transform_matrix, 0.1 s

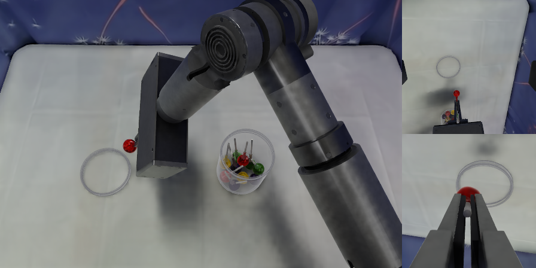R 499 111 136, 14 39 -91, -99 2 -14, 3. L 456 384 415, 28 -2 -96, 96 0 28, 80. Camera 279 29 601, 45 -4 -89, -3 -100 3
right matrix: 0.042 -0.989 0.139 0.499 -0.919 0.017 0.394 0.111 -0.392 -0.144 -0.908 0.136; gripper: 0.003
left matrix: 0.001 0.960 0.281 0.456 1.000 0.004 -0.018 0.384 -0.018 0.281 -0.960 0.415; gripper: 0.080

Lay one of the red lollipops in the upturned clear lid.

right matrix: -0.060 -0.984 0.170 0.495 -0.864 0.137 0.484 0.159 -0.500 -0.118 -0.858 0.101; gripper: 0.002
left matrix: 0.001 0.960 0.280 0.454 1.000 0.004 -0.017 0.384 -0.017 0.280 -0.960 0.414
